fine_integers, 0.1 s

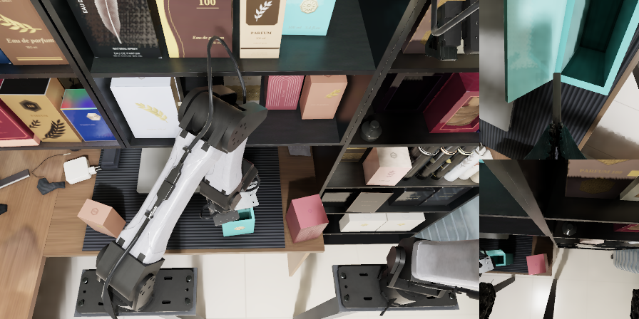R 276 -272 769, 47 0 -88, 0 -100 0, 94. L 254 100 203, 25 12 -96, -92 -27 -28, 5. Camera -88 49 1132, 47 -1 -89, -2 -100 0
27594,-27189,76882,-30447,22,-7669,9400,25429,9973,20335,-23150,17152,-1897,462

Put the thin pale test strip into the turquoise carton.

27588,-27193,76895,-30444,42,-7674,9400,24314,8165,21243,-22712,18814,72,0
